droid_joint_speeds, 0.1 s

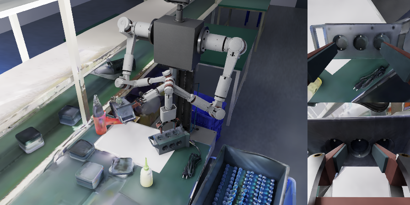R joints 125 -98 -165 -102 -51 128 97, 372 -149 202, 78 -54 -31, -62 -67 -40, 46. L joints -116 -93 141 -106 -33 123 63, 393 127 137, -15 -6 -99, -76 65 8, 77. Camera 1499 621 1166, -73 -39 -56, -47 88 0

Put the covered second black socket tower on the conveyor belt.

[-0.31, 0.00, 0.09, 0.06, -0.37, -0.19, -0.11, 0.60, 0.00, 0.00, 0.00, 0.00, 0.00, 0.00, 0.00, 0.00]
